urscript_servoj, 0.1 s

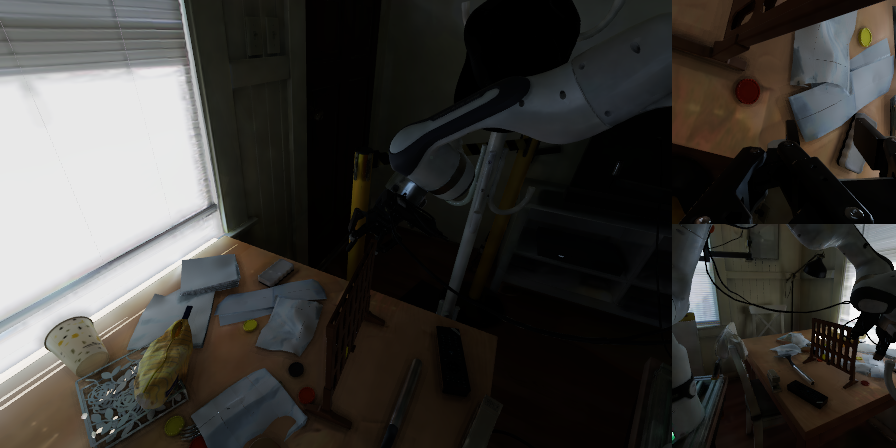R joints -2 29 1 -105 48 139 9, 698 78 158, 25 51 -82, 63 56 54, 48. Camera 288 590 642, 59 -61 -53, -71 -70 3
servoj([-0.0319, 0.4984, 0.0213, -1.8346, 0.8387, 2.4313, 0.1604])
rq_move(117)

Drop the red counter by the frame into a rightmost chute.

servoj([-0.0096, 0.7132, -0.0225, -1.5239, 0.7341, 2.1932, 0.4730])
rq_move(118)
